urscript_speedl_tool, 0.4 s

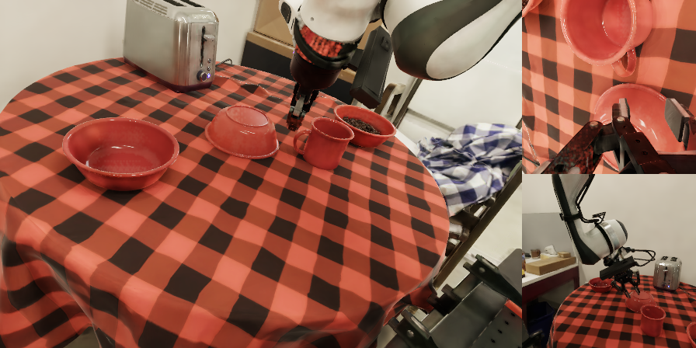R 127 242 568, 9 88 47, -24 48 -85, 40. Camera 349, 14 55 82, 97 -24 0

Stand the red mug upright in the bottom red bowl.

speedl(in_tool([0.108, -0.065, 0.014, -0.63, 0.08, 0.13]), a=5)
rq_move(150)
